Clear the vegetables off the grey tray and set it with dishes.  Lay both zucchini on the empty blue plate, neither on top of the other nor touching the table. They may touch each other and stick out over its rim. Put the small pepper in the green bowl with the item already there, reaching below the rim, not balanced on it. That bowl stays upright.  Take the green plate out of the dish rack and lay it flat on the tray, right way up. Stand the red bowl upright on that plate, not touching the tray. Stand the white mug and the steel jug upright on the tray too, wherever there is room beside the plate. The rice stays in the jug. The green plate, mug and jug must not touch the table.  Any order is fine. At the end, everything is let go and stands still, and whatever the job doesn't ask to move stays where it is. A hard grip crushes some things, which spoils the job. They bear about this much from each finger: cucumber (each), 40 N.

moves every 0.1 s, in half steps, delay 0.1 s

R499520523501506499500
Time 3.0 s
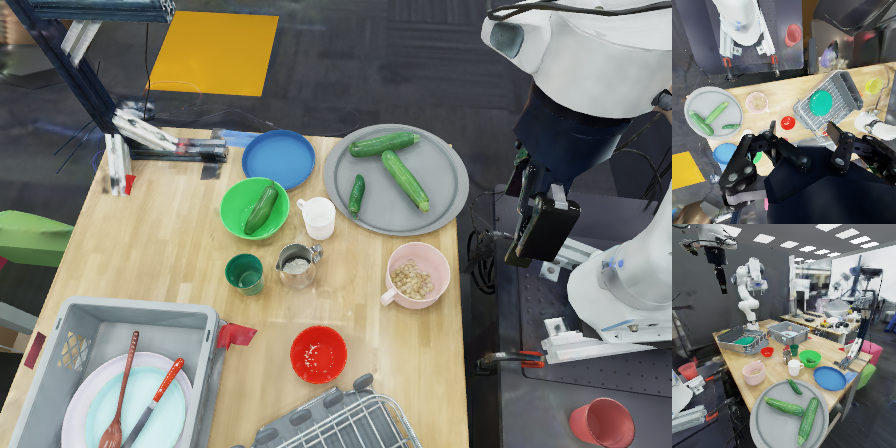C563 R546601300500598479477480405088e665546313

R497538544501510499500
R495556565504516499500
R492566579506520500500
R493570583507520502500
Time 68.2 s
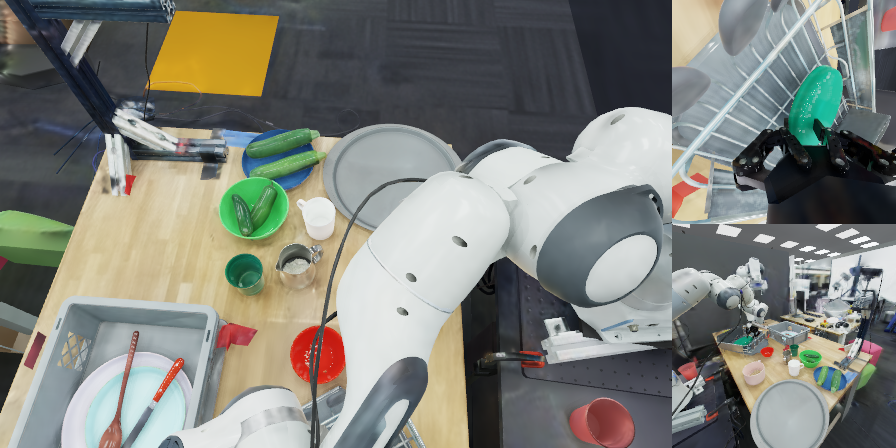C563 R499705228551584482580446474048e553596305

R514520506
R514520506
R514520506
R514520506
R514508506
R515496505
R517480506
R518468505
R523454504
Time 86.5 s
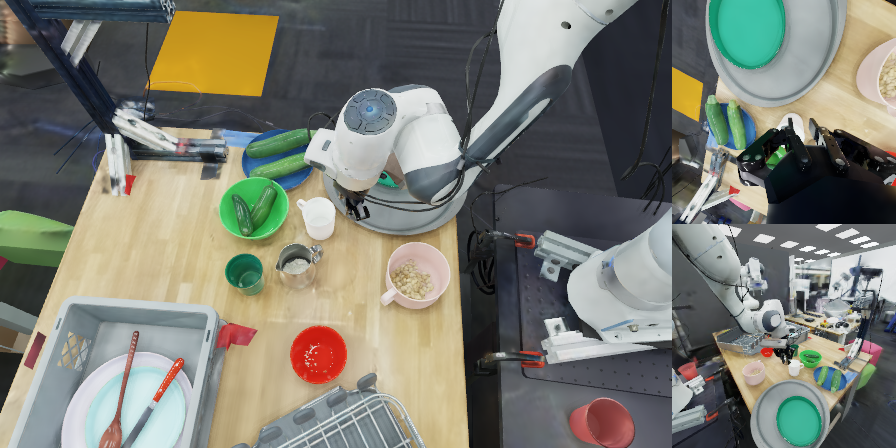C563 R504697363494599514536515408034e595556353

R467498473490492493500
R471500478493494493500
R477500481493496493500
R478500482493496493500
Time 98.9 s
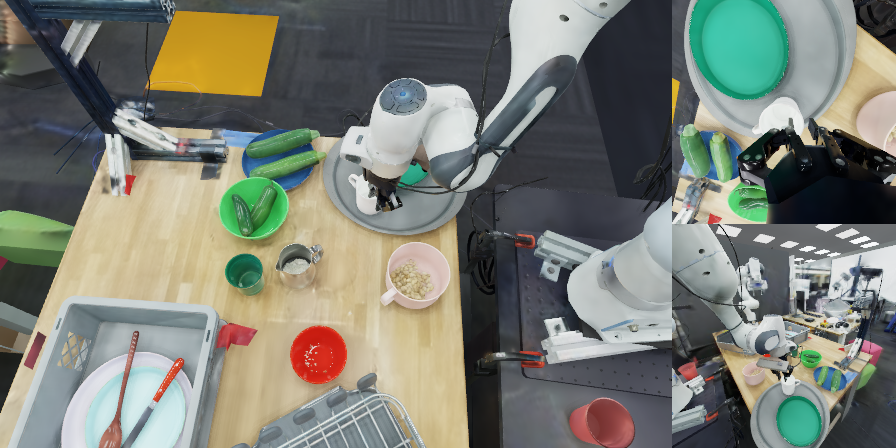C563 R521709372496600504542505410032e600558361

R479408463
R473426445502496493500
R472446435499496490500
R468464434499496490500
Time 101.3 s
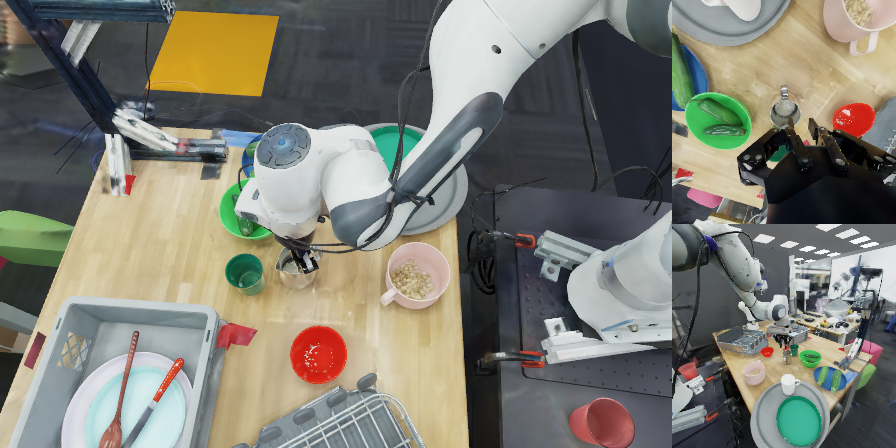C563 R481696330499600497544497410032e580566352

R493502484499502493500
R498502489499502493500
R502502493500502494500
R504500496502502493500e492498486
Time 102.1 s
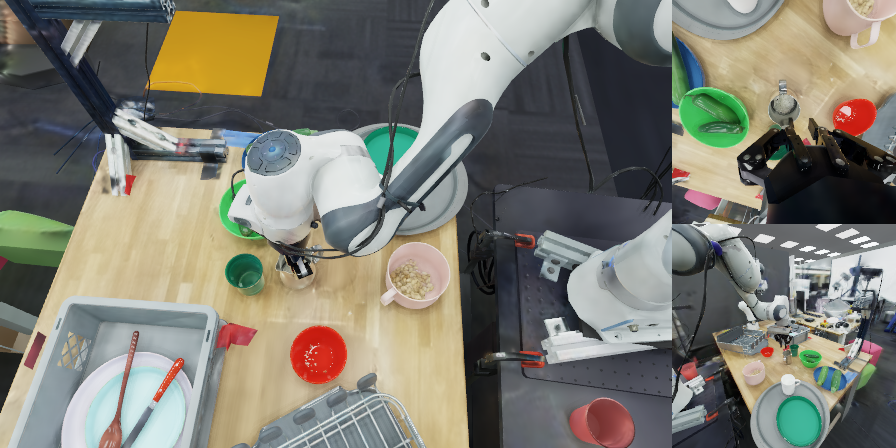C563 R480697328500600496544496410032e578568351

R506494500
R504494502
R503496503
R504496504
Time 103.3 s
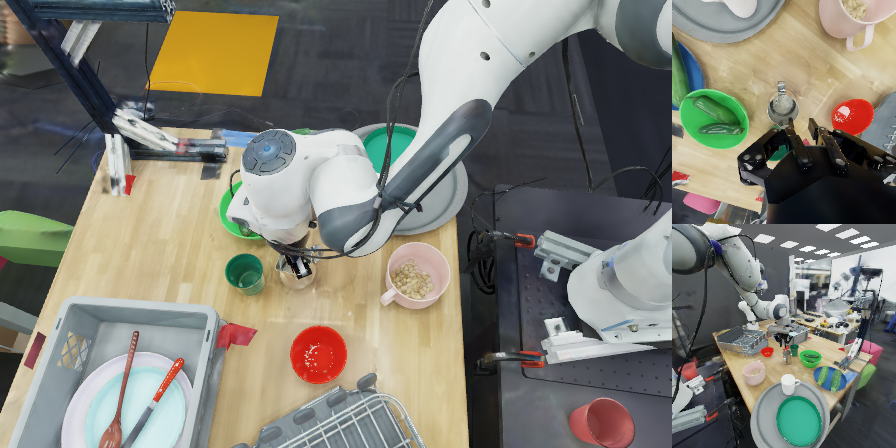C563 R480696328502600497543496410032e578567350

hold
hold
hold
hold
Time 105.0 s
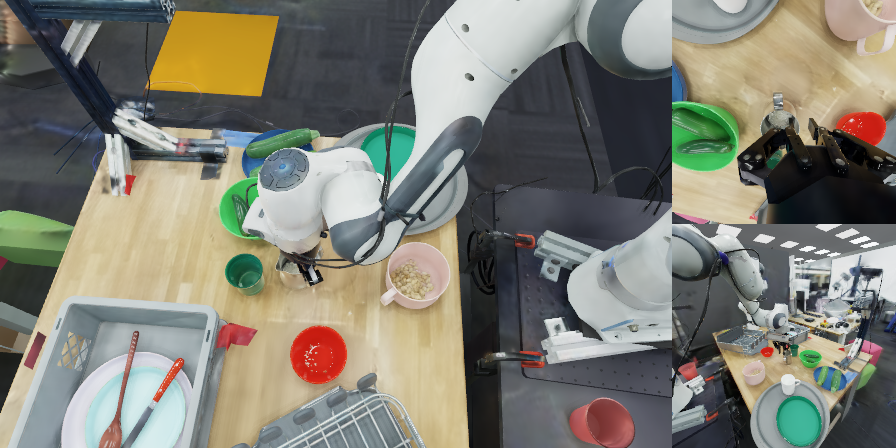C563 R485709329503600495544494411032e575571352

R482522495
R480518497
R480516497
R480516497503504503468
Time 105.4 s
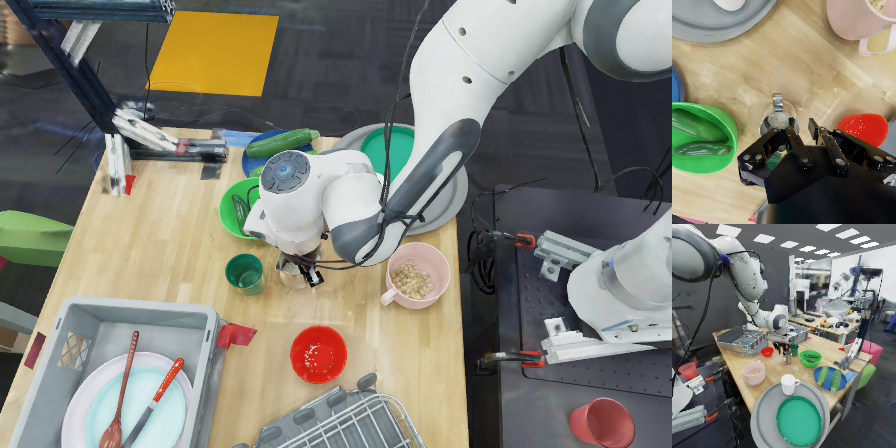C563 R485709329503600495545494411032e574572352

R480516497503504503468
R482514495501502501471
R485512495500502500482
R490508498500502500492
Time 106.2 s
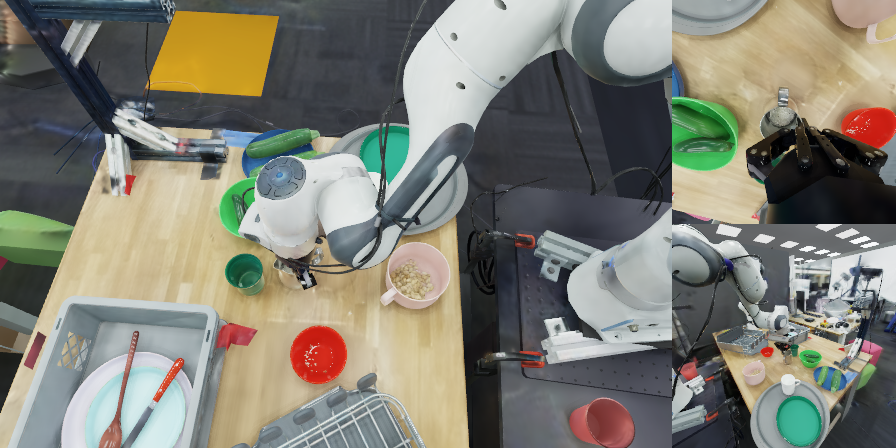C563 R482711328501600496543496410005e574573353

R506506500
R506506500
R506506500
R521466511
R536426521
R555412536499512499496
R576406546500522497496
R597412551502528496496e593396470
R610422550502528496496e593396459
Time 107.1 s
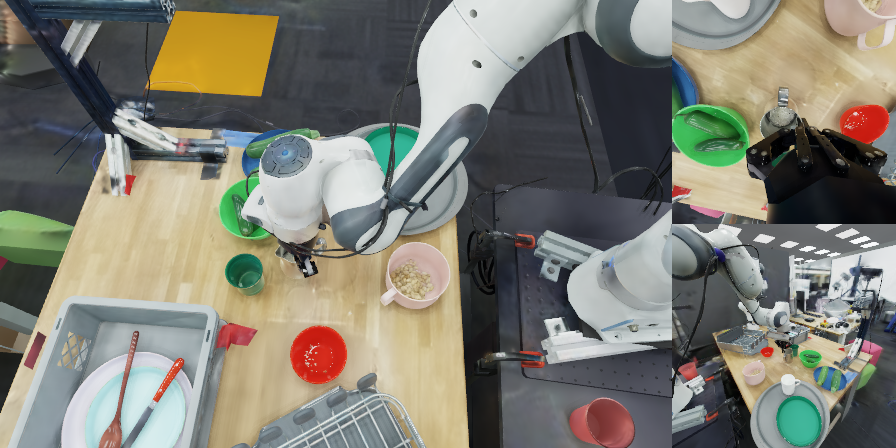C563 R485702334500600495535495407005e580568353

R612426546503528497496
R610428544504528499496
R609430546503528500496
R609432546503530500496
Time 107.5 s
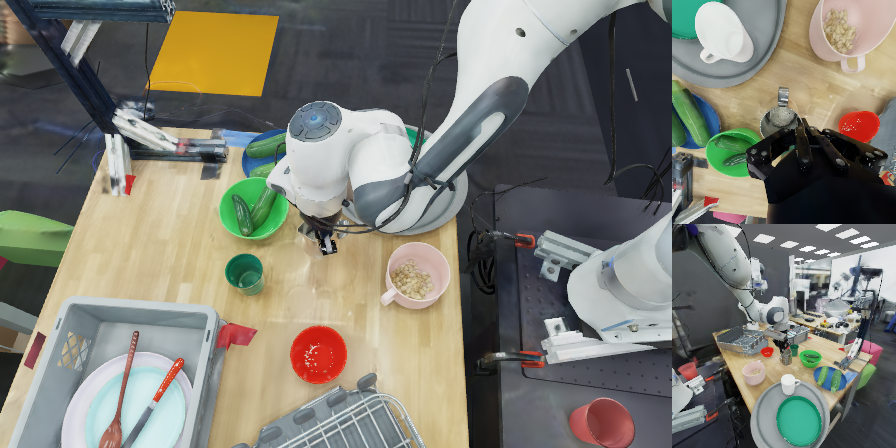C563 R496695341501600494522494403005e590558350

R607436547503532500496
R607438547504534499496
R609446549506526500496
R612452552506518500496
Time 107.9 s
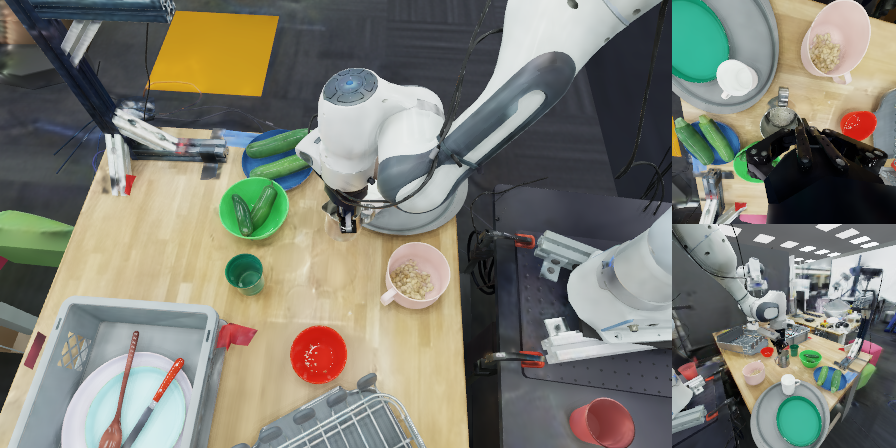C563 R507688348500600493504493400005e599550345

R614462555507520499496
R616472559507528499496
R616480559507526499496
R614486560508520500496
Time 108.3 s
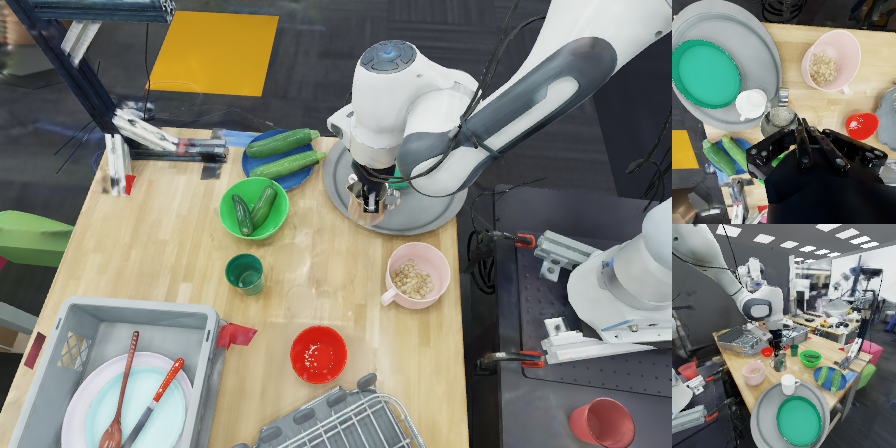C563 R519684355500600492491492401005e607544336

R613492559508522500496
R610496559510528499496
R609510557509528497496
R607522559507524499496
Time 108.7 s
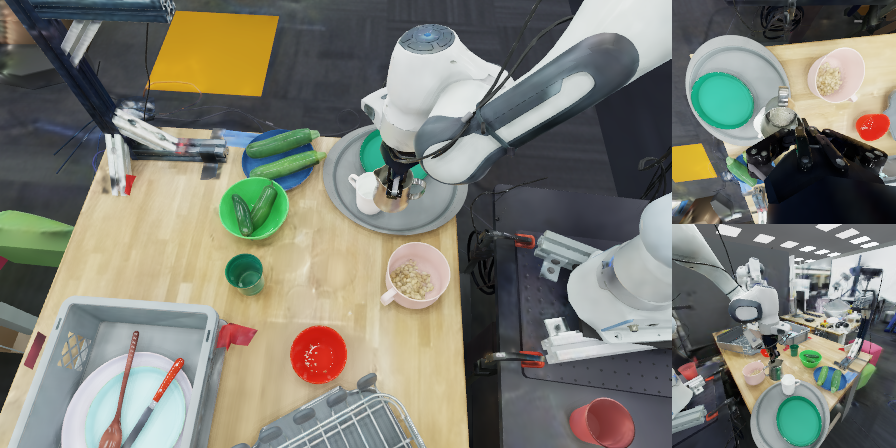C563 R530684363499600493477493403005e610542329

R589540548507518499496
R572550536506514500496
R554552523506510500496
R538540511503508500496
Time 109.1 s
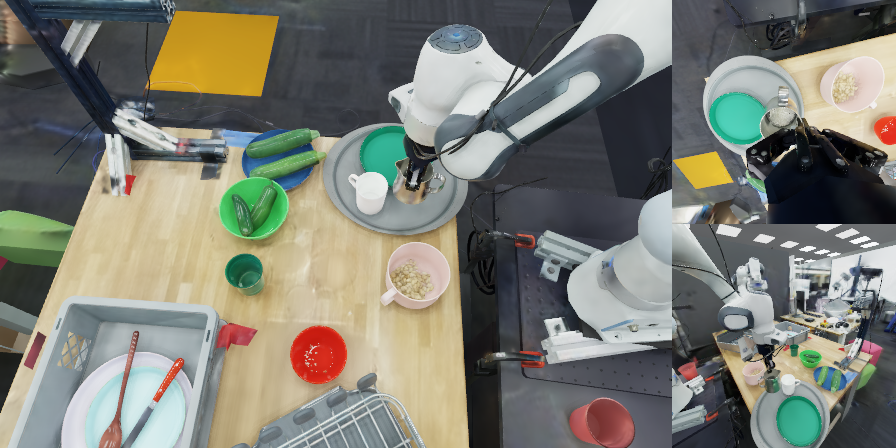C563 R540690369499600495470495405005e611542331

R528536507
R524532505
R522530506
R521528505
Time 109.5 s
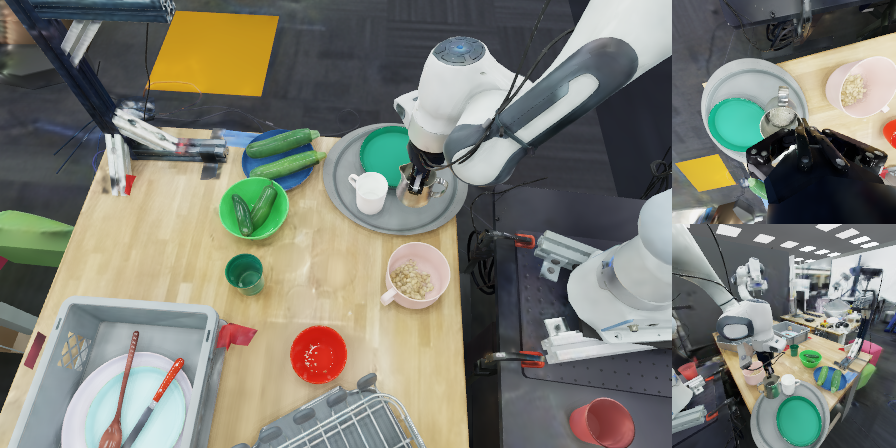C563 R541695370499600495468495405005e611544337

R521524502
R517522501
R517520501
R514518500
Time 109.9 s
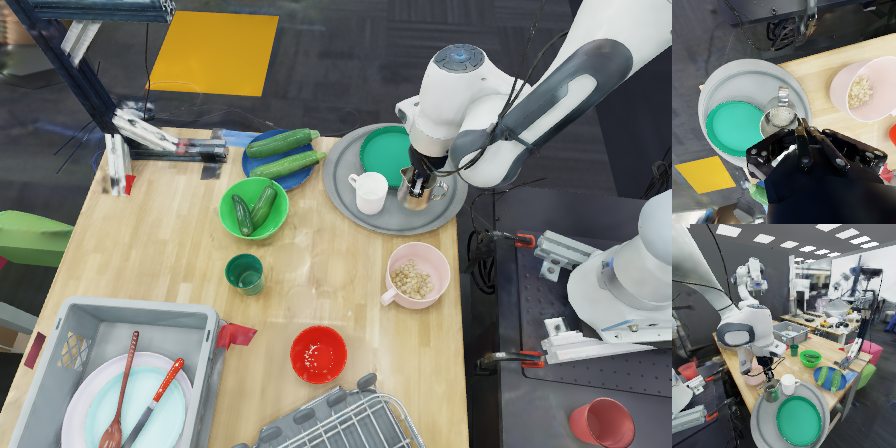C563 R542699370499600495468495405005e610545342

R514510500
R513504502
R510498502
R511496503
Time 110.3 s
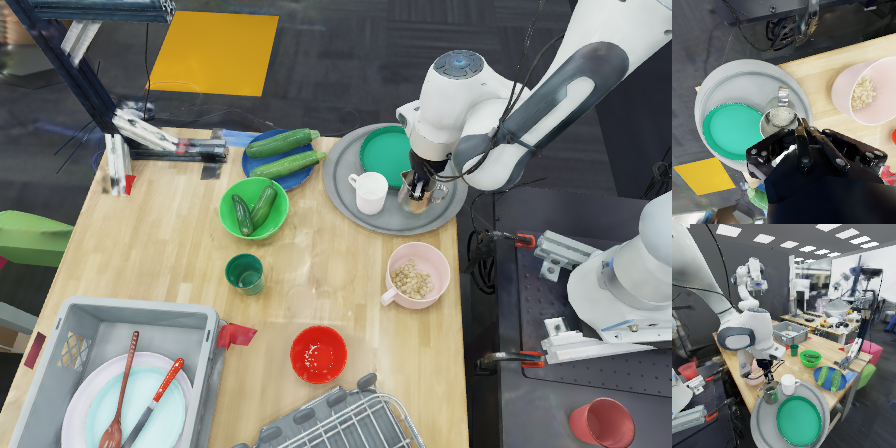C563 R543701370499600494468494405005e610546344

R511494503
R511494503
R511494503
R511494503
R511494503
R510496502
R508496500
R506498500
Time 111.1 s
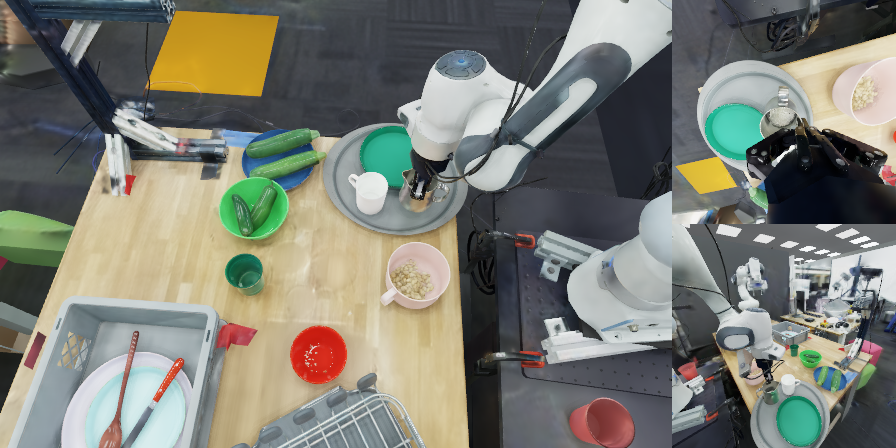C563 R544700370499600496467496406005e610546344

hold
hold
hold
hold
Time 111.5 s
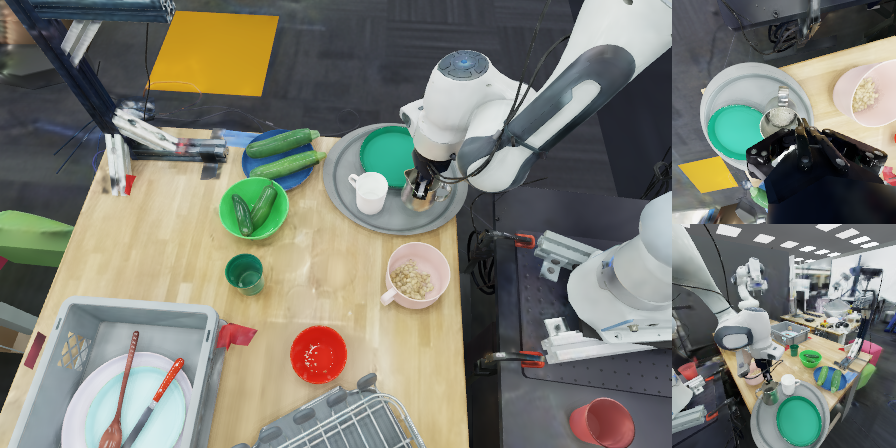C563 R544700370499600496467496406005e610546343

hold
R499524501
R498548504
R497558503
R494564497
R490554495494502500496
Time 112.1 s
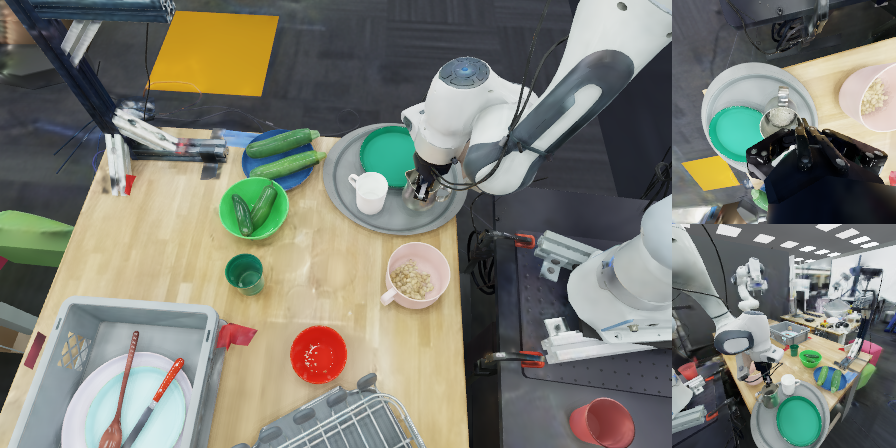C563 R546705371499600498468498405005e608547347

R486542500
R484528501
R484518504
R487514504
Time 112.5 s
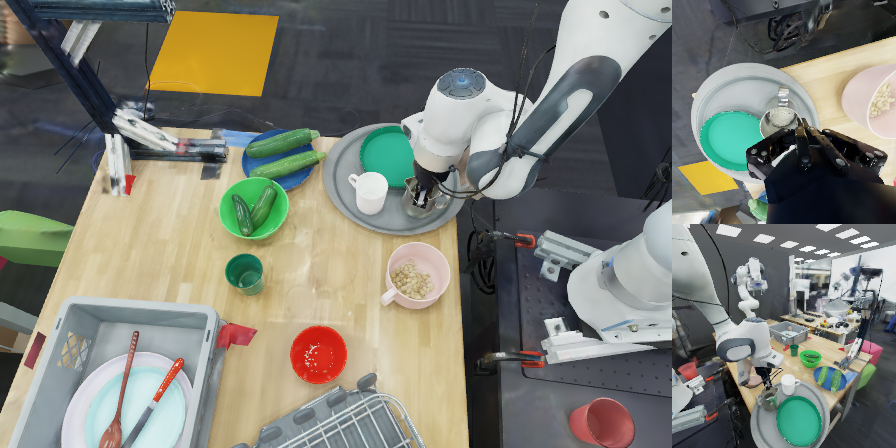C563 R546709371499600497467497406005e606550351

R487512504
R490512504497500500528
R490512504497500500528
R491510503497500500526
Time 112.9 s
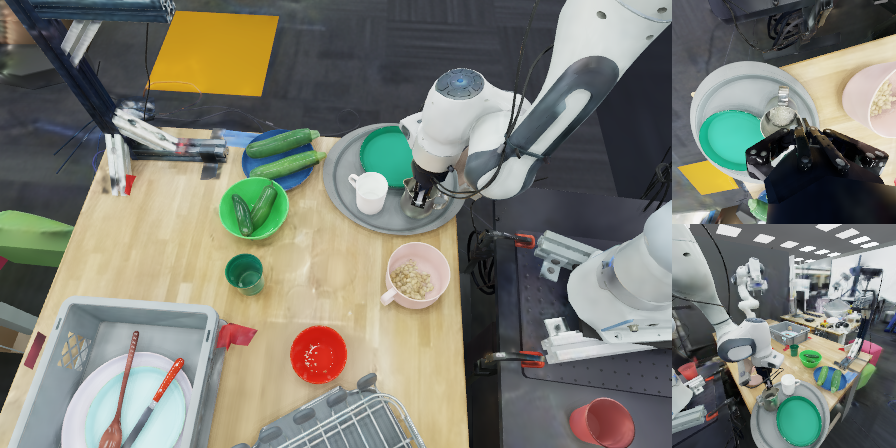C563 R545709371499600497467497406017e606550351

R494510500497500500516
R499508499499498499506
R501504499
hold
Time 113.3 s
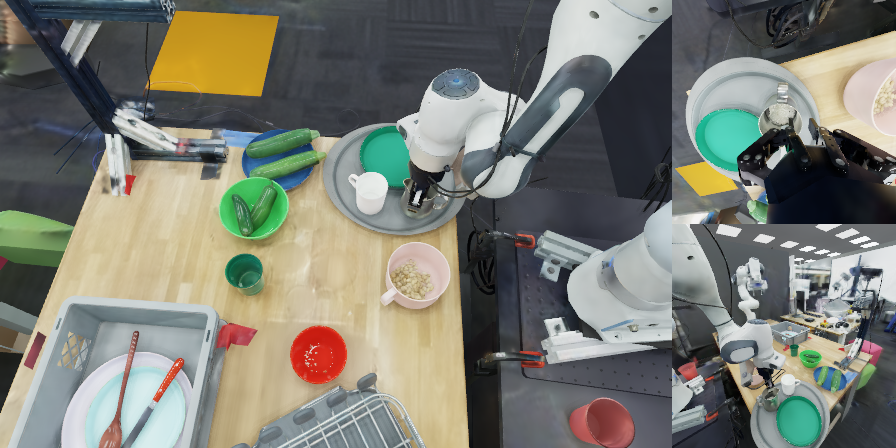C563 R544711371499600496467496406033e605552353

hold
R503496500
R503496500
R503496500
R504496502
R504468502
R504438504
R489418483497498500500
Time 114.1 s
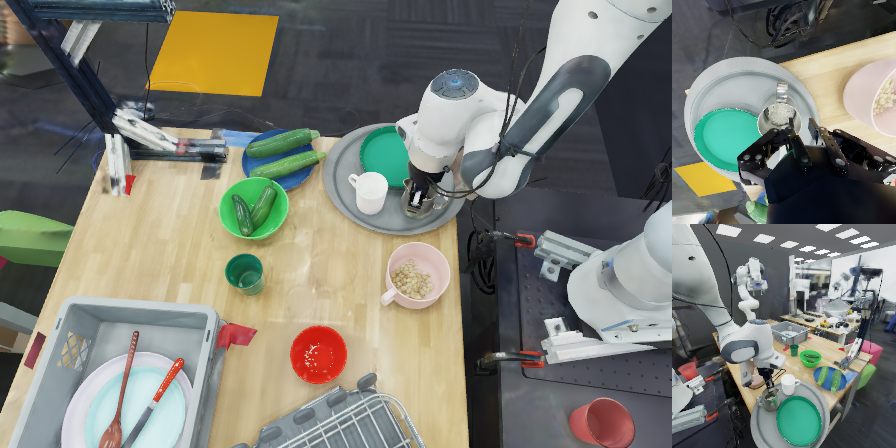C563 R543709371499600496467495406032e606550351

R476410462497494500500
R469432441494488500500
R465458428492484500500
R463480425489484500500
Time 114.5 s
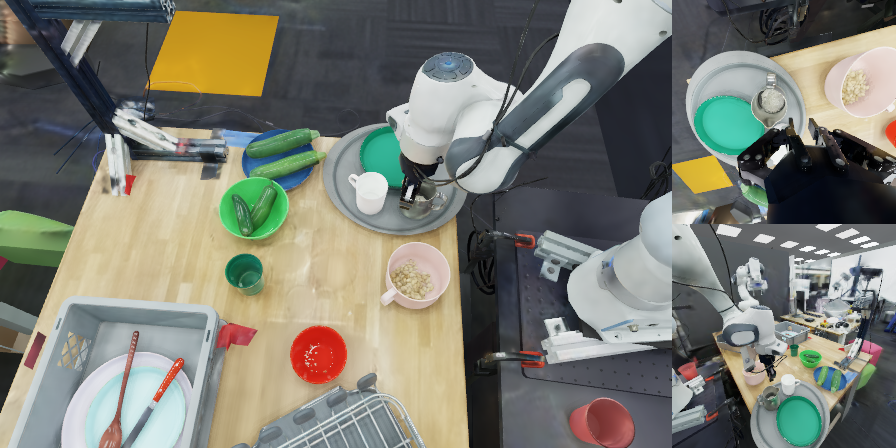C563 R536698364498600494471493405032e608546344

R458492427484484501500
R450496429482484501500
R440498425480482502500
R433500420479484504500
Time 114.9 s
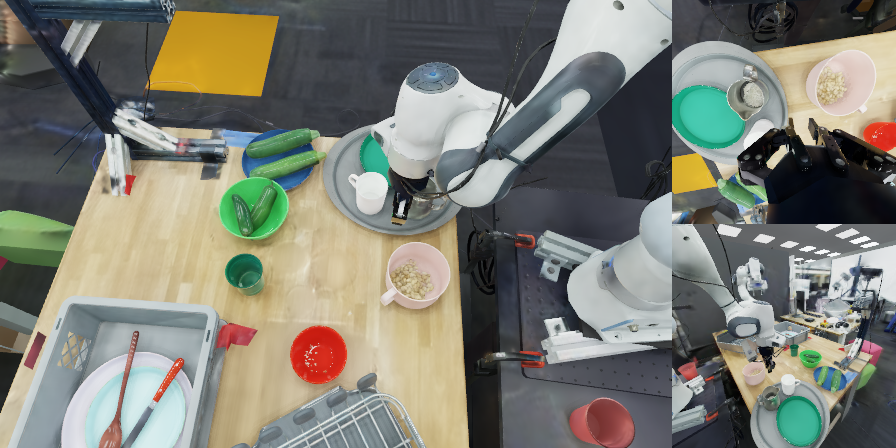C563 R530697354500599489479490403032e607546343

R429502416481486504500
R429504416480488502500e461526528
R429504416480488502500
R430506417480490502500
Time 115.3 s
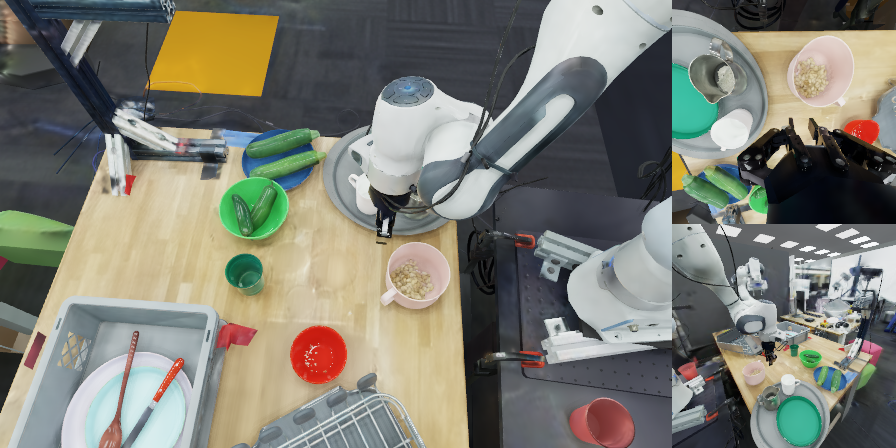C563 R521697342500599483487483402032e602549346

R430508420480488502500
R433512423482490501500
R433516423482490501500
R432518421482490501500
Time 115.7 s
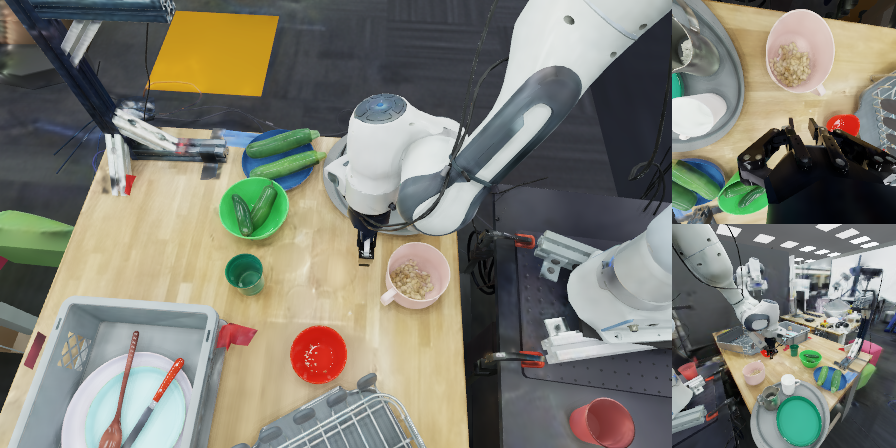C563 R512697330500597477494477403032e596553349

R432520421482488501500
R432522424483488499500
R432524427483488499500
R448520450487492498500
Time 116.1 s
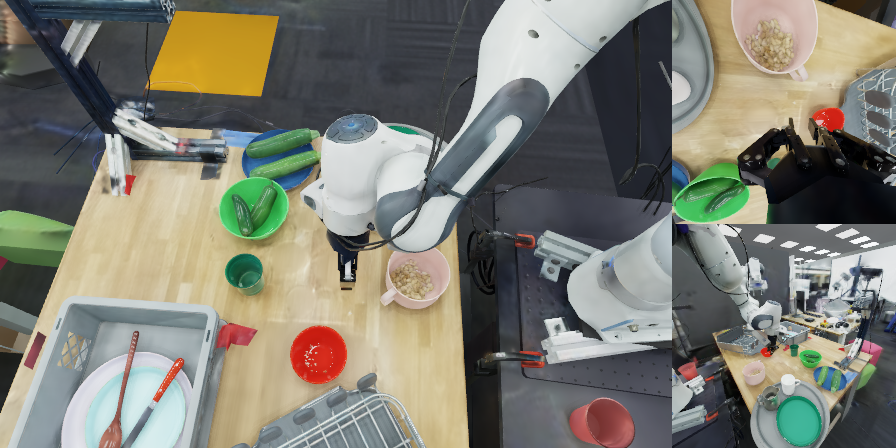C563 R503699319501596471501471404032e589559351

R452522455487494498500
R455520460489494500500
R457520460489494500500
R467516471492494500500
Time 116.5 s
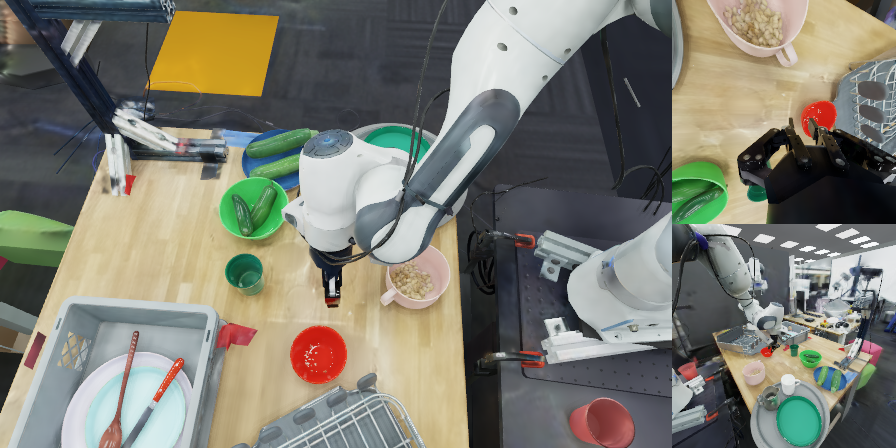C563 R497701312502594466505466406032e584564353

R470516474493496498500e470528503
R472514479494496500500
R475512479494496500500
R478510480494496500500
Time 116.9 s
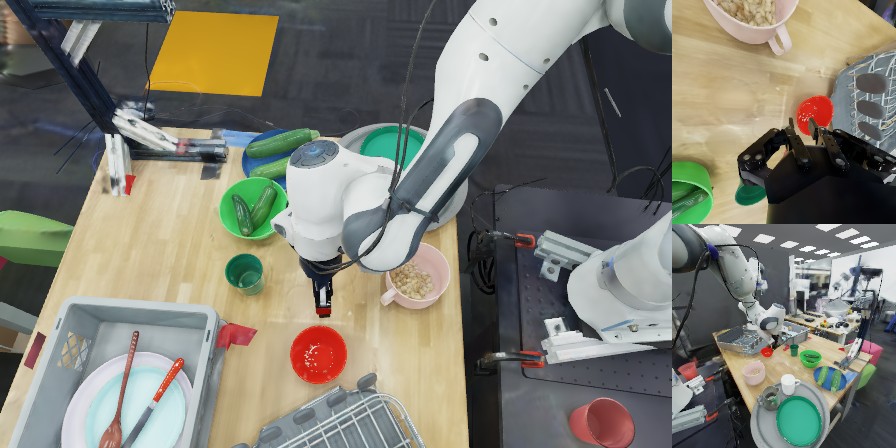C563 R494703308503593465506464407032e580567354

R481510482494496500500
R481510485494496500500
R481510485494496500500
R481510485494496500500
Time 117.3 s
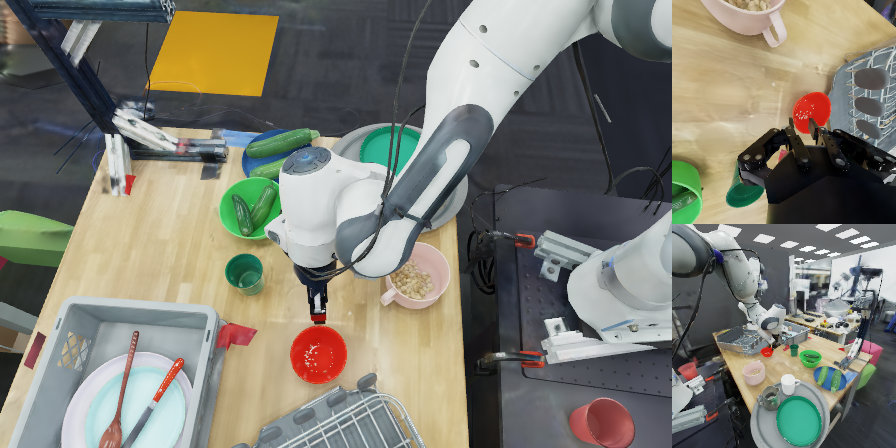C563 R492704305504593463507463407032e578569353

R485508490496496501500
R489508494
R492506500
R494506503
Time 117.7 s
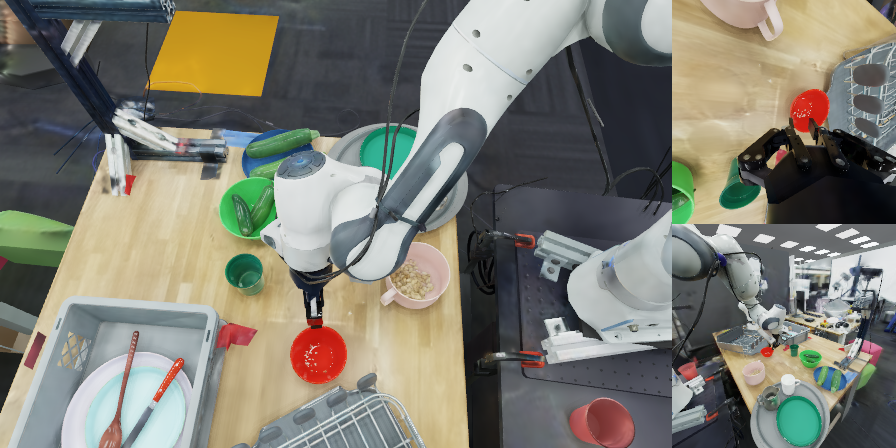C563 R491704304504593463508462408032e577570353

R494506503
R496506501
R497504500
hold
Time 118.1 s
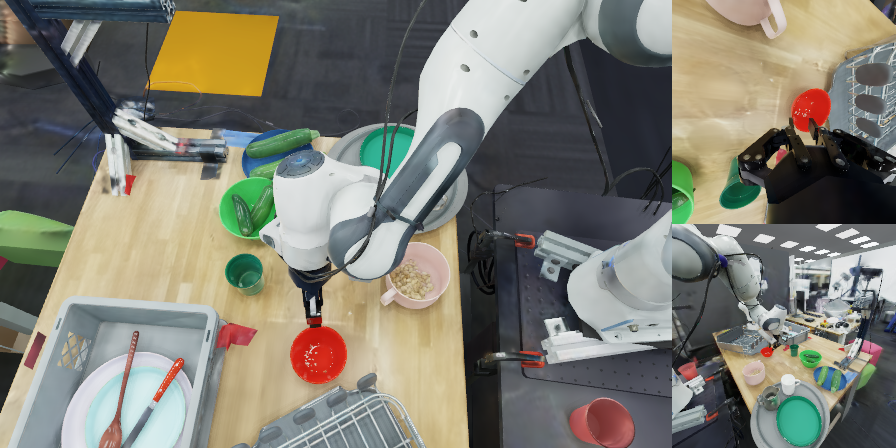C563 R490705304504592462509462408032e577571354

hold
hold
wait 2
R502522496
R503548494
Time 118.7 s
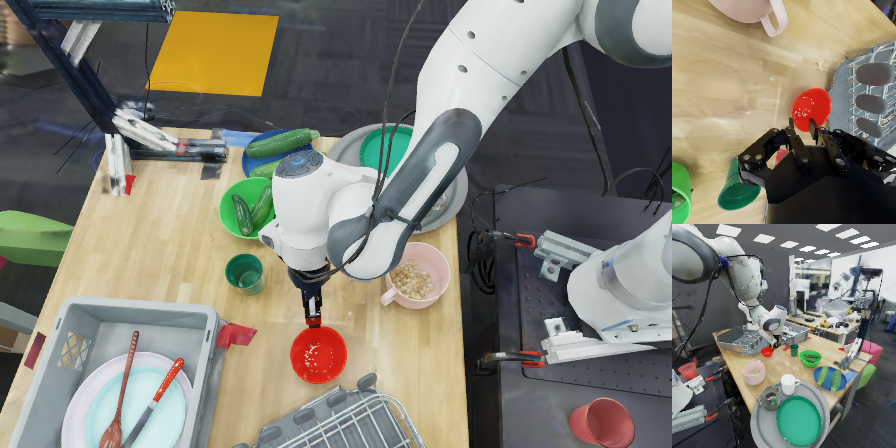C563 R490705304504592462510462408032e576572354

R503564489
R498572483
R494562481
R491550484
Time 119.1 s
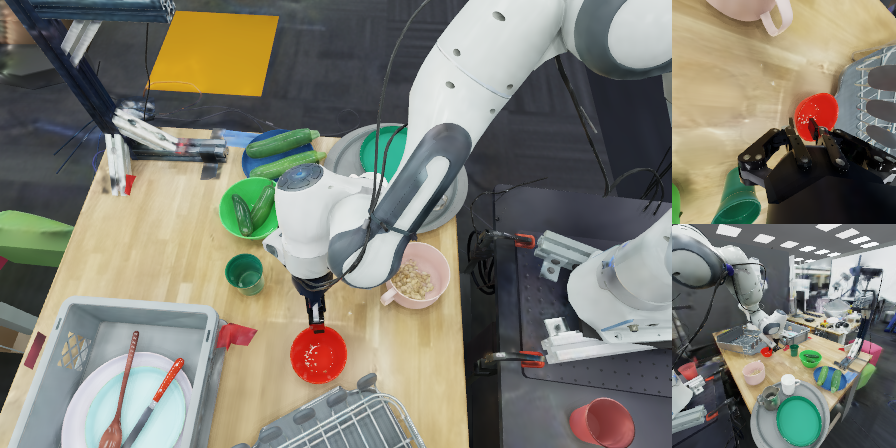C563 R492714302506592462509461408032e573576353

R489536488
R487524493
R489514497
R490508498
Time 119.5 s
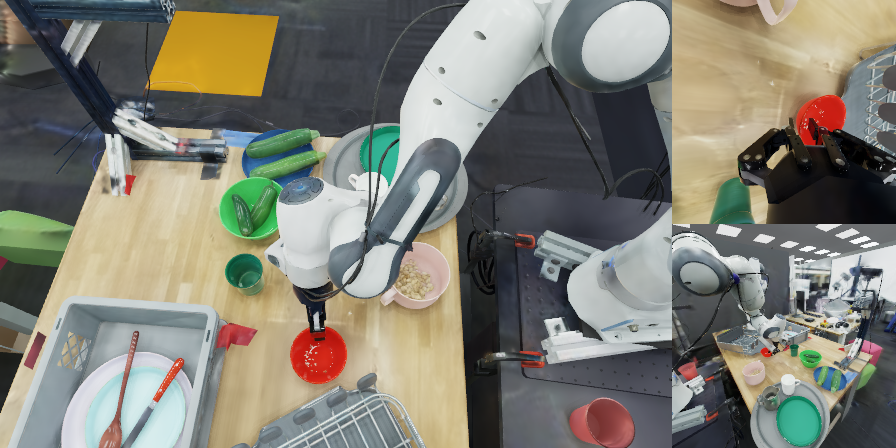C563 R492718301506592461509461408032e570579353

R492506500
R492504500
R492504500501502504468
R494504500500502503468
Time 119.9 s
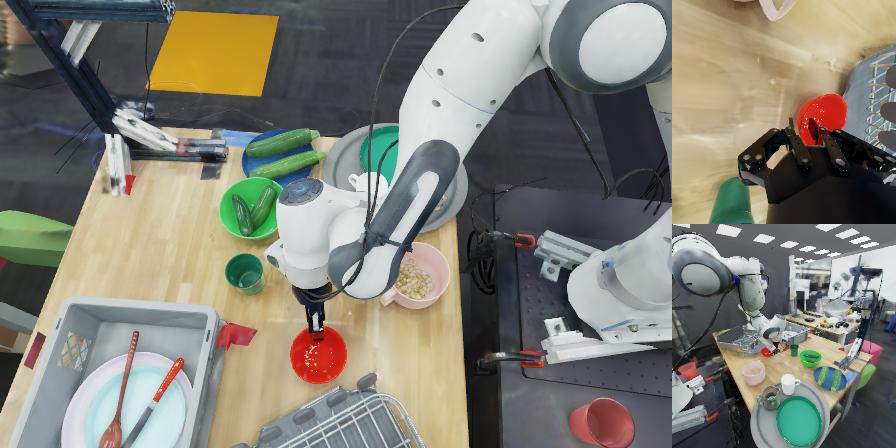C563 R491719301505592461510461408029e570580353

R499504499500502500472
R499502499500504500482
R500500500500504500492
hold
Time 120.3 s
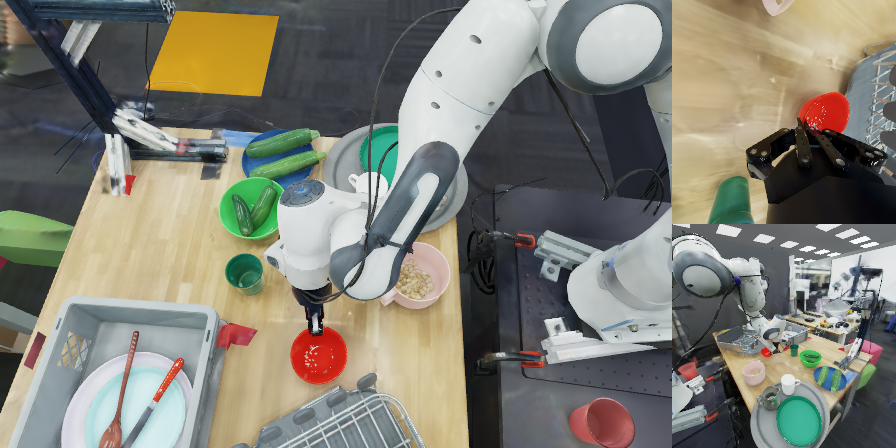C563 R490719301504592461510461408005e569580354

hold
hold
hold
hold
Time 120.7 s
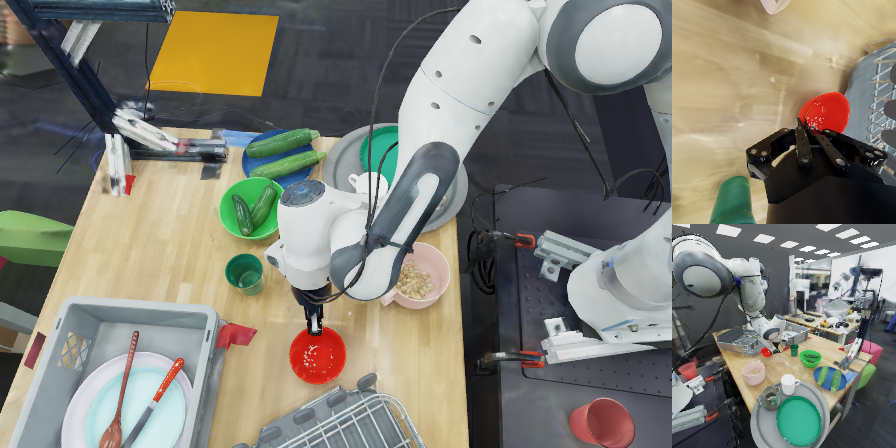C563 R490719301504592462509461408005e570579354

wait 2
R503450500
R503402500
R508364514
R520342530
R539372556503486494496
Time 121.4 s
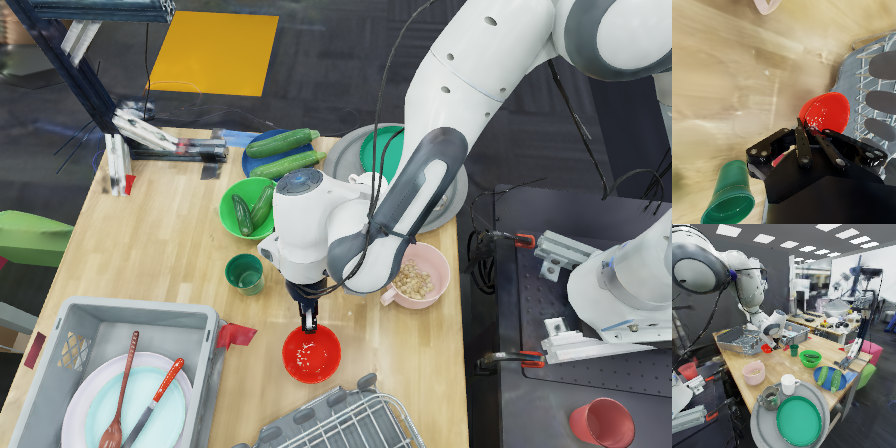C563 R487706301501592460509460409005e575575355

R551410575503472494496e565428491
R557448584502464496496e550452497
R555468585499462496496
R550474582496462496496
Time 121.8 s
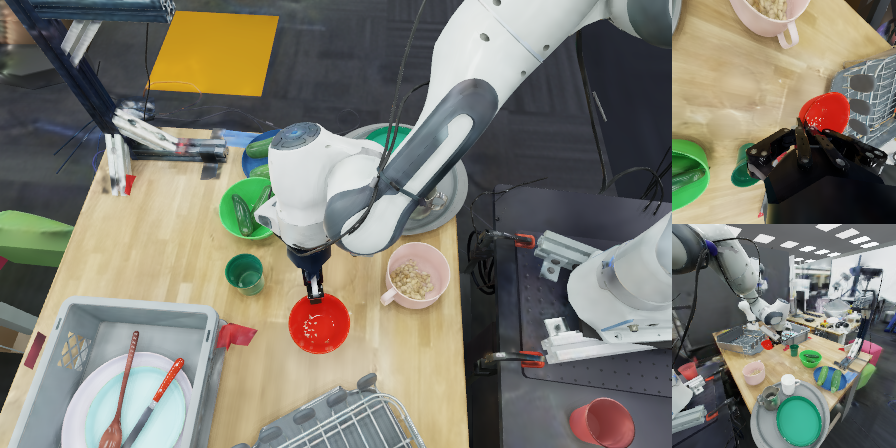C563 R492696314507593464520464409005e583567356

R545474583494464497496
R538470585496462498496
R534466586496462498496
R533466587497460500496
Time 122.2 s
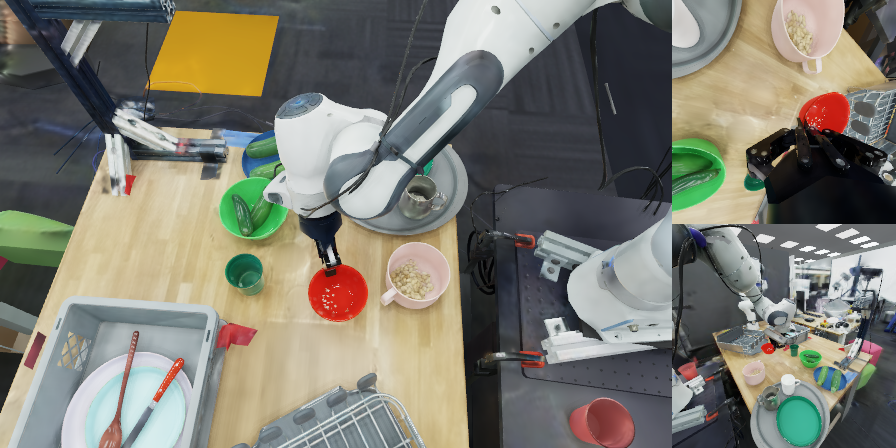C563 R499695328514593465533462413005e587566359

R530466587497460500496
R530466587497460500496
R530466587497458500496
R531466589497460500496e516490502
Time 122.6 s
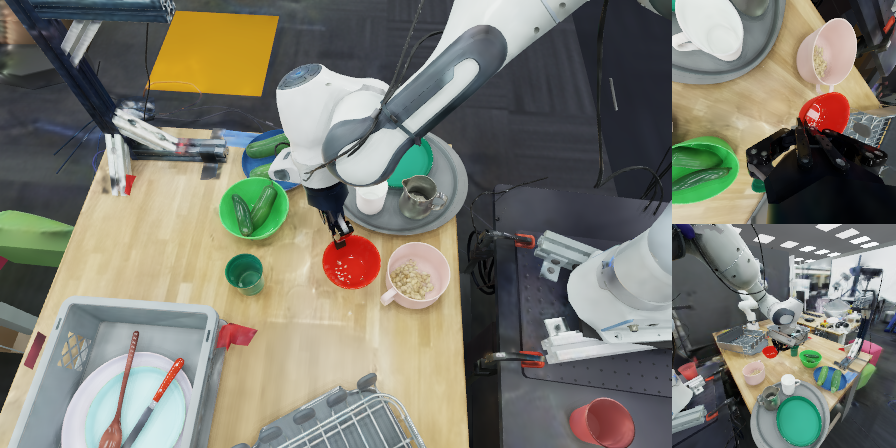C563 R503693342520593468547462420005e590565362

R531468589497460500496e514490500
R531468592497462500496
R531470592497462500496
R531470594496458498496
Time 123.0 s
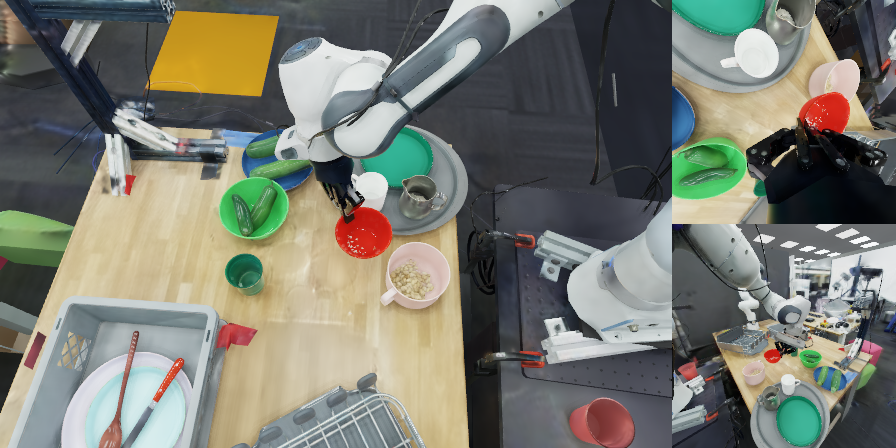C563 R507691355524593471559463428005e592565364

R531470594496454498496
R530472593496460498496
R527476590496470498496
R528482589494468500496
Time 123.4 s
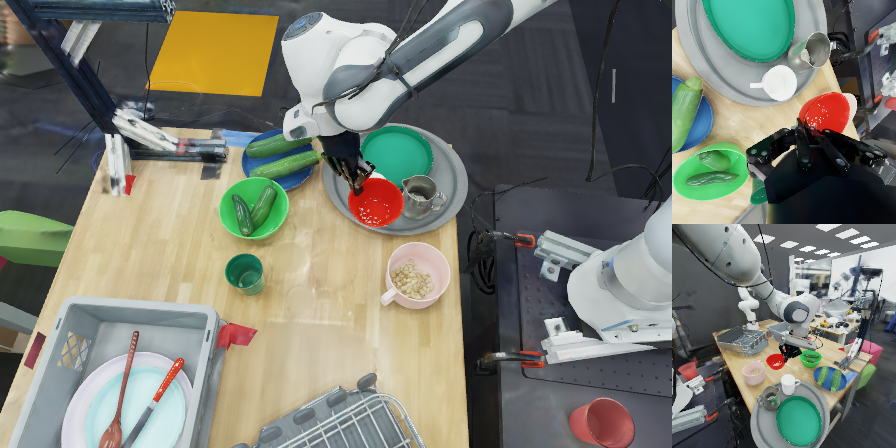C563 R512689370529593477570463438005e594565365

R528484589493462498496
R527488590493458498496
R524490587493458498496e497514511
R523494586492458500496e495514513
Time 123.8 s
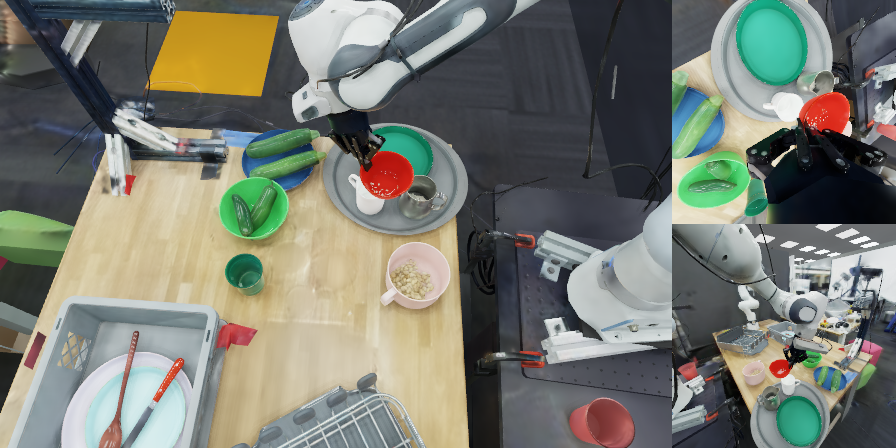C563 R517688384533593483578463450005e596566367

R523494586490458498496
R521502584492462497496
R520512583492466497496
R517532574490470498496
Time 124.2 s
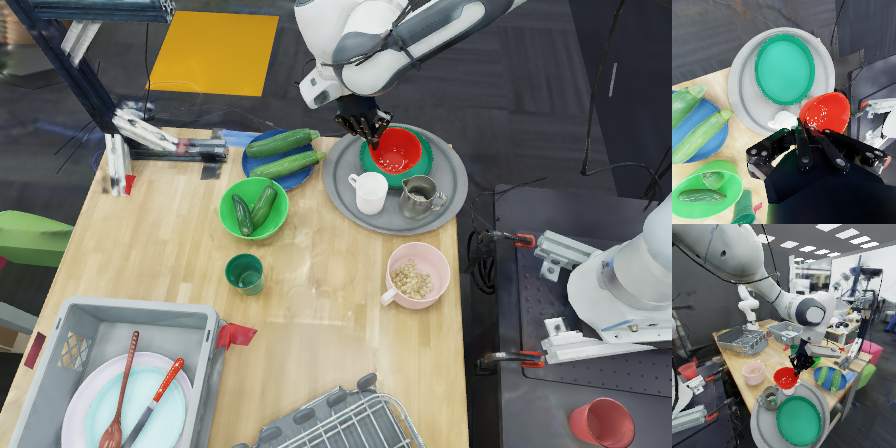C563 R521689398535593489586463464005e596568369

R518548568490472498496
R509540544490478498496
R503544535490478501496
R499542531490476501496
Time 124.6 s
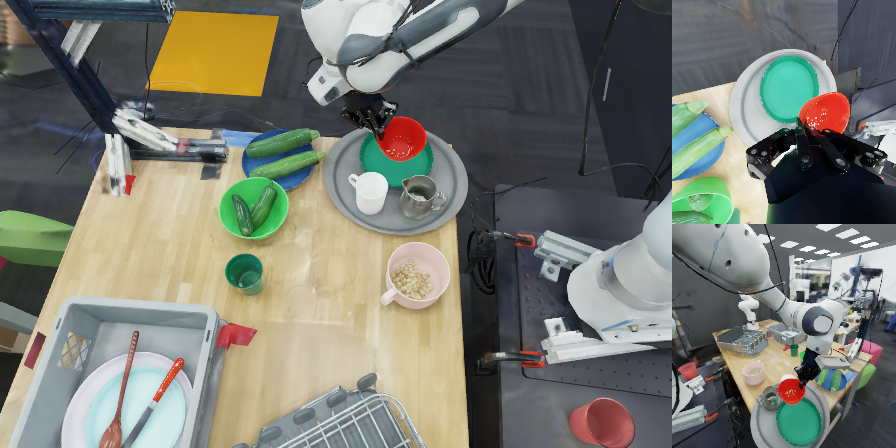C563 R525696406538592492588461472005e596572373

R498540532491476503496
R495530524493480501496
R492526521494484503496
R491524520494488503496
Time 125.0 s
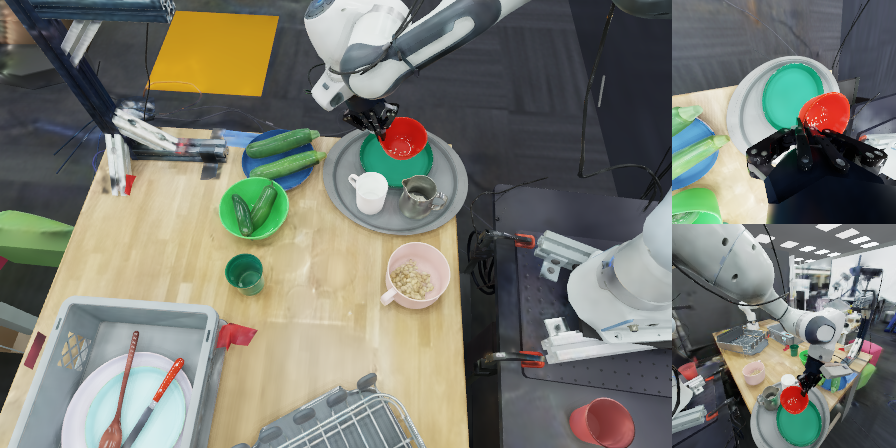C563 R526701410539592494590461479005e595576375

R492522518494490503496
R491520517494490503496
R492518515493490501496
R491516514493492501496
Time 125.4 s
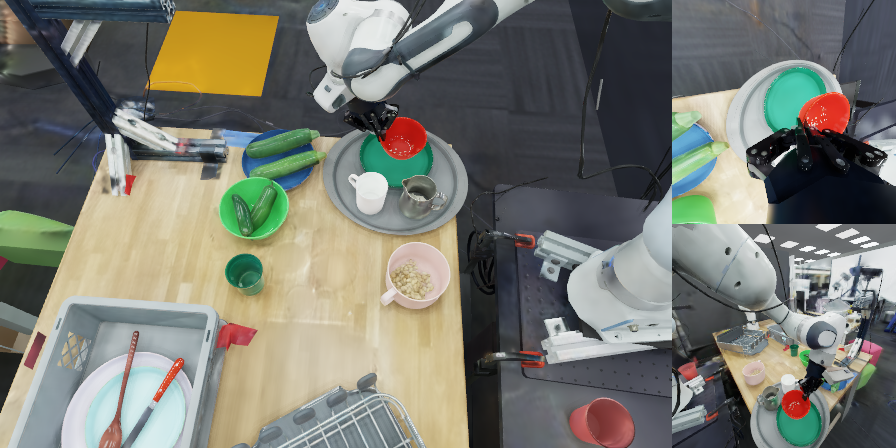C563 R527704413539592494590461481005e595578377

R491516514493492501496
R491516514494492503496
R490512510494492503496
R490508507496492501496
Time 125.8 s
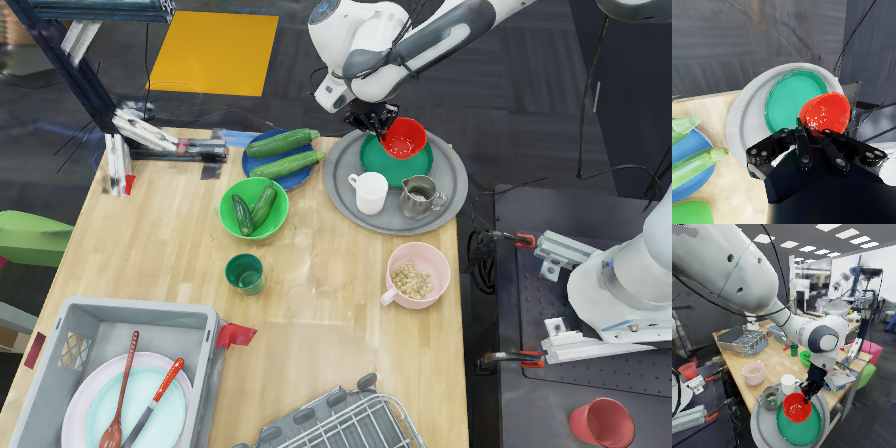C563 R527707414538592494590461481005e595580378

R490504504496492501496
R489500502496492501496
R489500502496492501496
R489500502494492503496
